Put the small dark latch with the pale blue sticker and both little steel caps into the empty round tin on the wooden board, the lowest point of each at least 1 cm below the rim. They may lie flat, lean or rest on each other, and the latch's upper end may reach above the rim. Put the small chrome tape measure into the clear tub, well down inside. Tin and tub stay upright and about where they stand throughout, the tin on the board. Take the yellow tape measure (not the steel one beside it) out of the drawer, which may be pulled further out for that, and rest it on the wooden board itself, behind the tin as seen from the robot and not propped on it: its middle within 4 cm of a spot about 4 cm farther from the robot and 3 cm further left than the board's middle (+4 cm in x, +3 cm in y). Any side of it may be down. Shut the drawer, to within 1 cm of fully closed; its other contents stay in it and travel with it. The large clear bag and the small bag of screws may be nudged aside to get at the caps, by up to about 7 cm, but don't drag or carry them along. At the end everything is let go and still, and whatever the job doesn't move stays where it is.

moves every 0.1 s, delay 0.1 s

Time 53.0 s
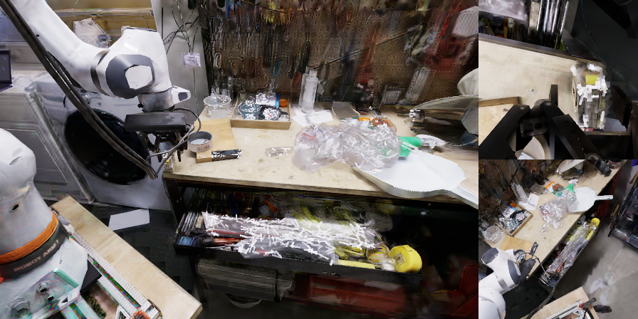C537 R447609392500600497400500495053e402467317

R499500500503501500460
R499500500503501500460
R498501499502500500468
R498501498502500500474
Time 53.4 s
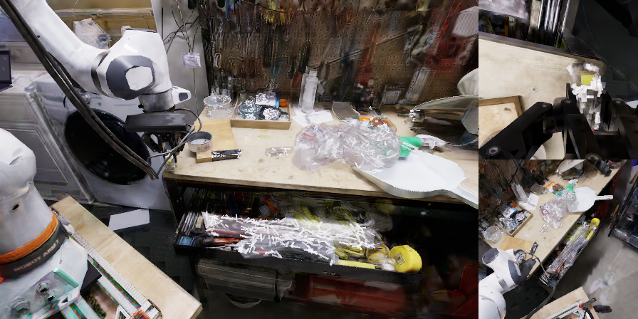C537 R448609393500600499400500495026e402467317

R497501498502500501474
R497501498501500501474
R497501498
R497501499
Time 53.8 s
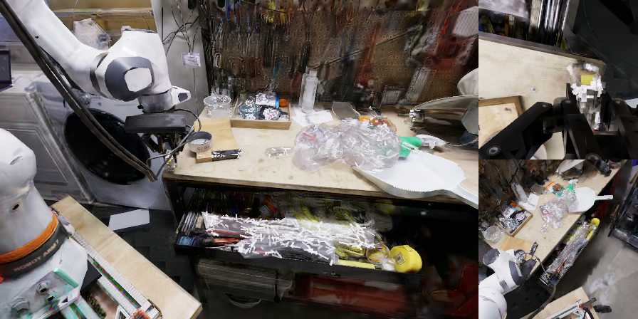C537 R448609393501600500400501496026e402467316

R497501499
R497501499
R497486498
R497471498
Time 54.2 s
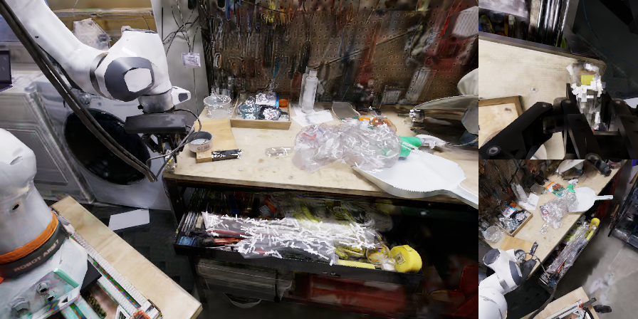C537 R448609393500600500400500495026e401467314

R498448502
R501427508
R509427529
R516435547500502499490
